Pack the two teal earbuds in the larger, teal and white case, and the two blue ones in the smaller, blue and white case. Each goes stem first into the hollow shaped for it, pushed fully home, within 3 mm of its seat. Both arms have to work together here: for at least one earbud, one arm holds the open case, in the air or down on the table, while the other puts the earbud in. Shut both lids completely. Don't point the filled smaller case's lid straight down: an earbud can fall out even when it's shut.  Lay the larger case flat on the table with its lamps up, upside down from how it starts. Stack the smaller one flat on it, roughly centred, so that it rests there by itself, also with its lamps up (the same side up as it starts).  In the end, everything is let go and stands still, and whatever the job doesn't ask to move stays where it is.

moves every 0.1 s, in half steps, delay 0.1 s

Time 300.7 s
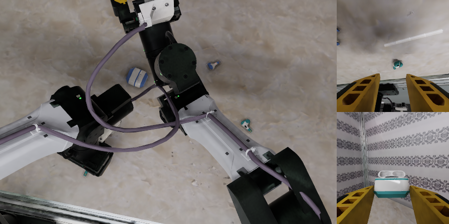C576 R487619342469469590595499532059 L455681265484596477588503452042

L513488499502494490500
L512488498502494490500
L512488498499494491500
L512490498499494491500
L511492500501496492500
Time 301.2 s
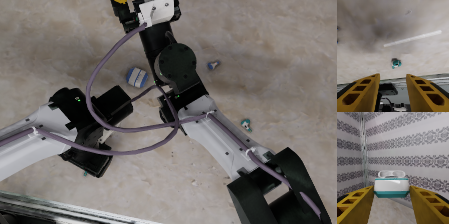C576 R487619342469469590595499532059 L456681265486596478588502453042

L506494500500498494500
L504496501
hold
hold
hold
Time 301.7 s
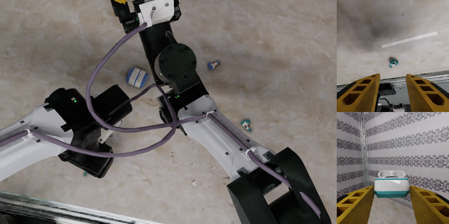C576 R487619342469469590595499532059 L457680264489597477589499454042

hold
L498518495
L496532490498500499500
L494534487
L499532493
L503530497
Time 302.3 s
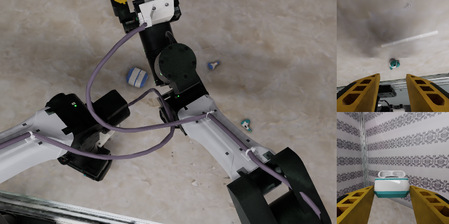C576 R487619342469469590595499532059 L456683263489597477589499454042

L503528497
L501524496
L501522496
L500524496
L499522493
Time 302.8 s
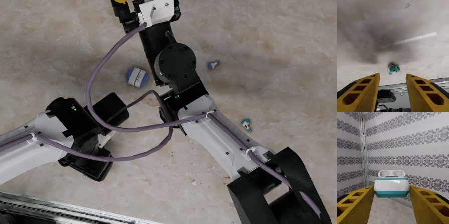C576 R487619342469470590595499532059 L456686263491597478589498455042

L499524493
L499528493
L497526492496500505500
L497522492496500505500
L499516493496500505500
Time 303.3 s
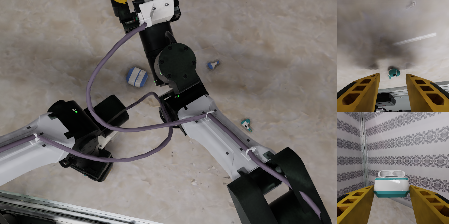C576 R487619342469470590595499532059 L456689263492597478589498455042

L499514493496500505500
L497514492496500505500
L497514492496500505500
L497510492496500505500
L498506495
